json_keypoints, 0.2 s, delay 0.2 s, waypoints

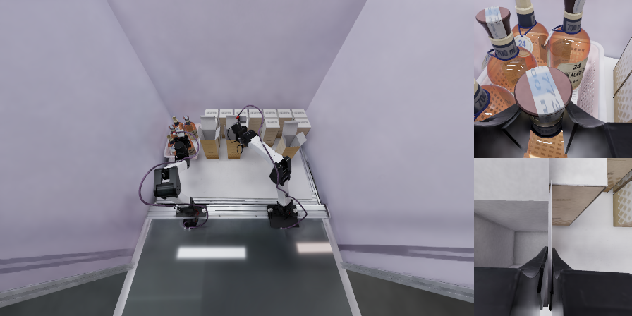R 462 -26 233, 82 -2 -58, -1 -100 2, 3. L 469 389 199, 96 27 -3, 27 -96 0, 32. Camera -165 11 956, 53 -1 -85, 0 -100 1
{"right": {"points": [363.5, -23.2, 302.6, 461.7, -14.6, 233.2, 461.4, -37.6, 233.7]}, "left": {"points": [353.8, 356.9, 202.0, 476.4, 364.0, 198.6, 462.3, 414.3, 198.8]}}

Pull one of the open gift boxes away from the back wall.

{"right": {"points": [363.3, -23.9, 326.1, 463.3, -15.7, 259.3, 462.8, -37.1, 259.5]}, "left": {"points": [353.6, 357.7, 201.3, 472.0, 379.5, 198.7, 466.7, 398.8, 198.6]}}
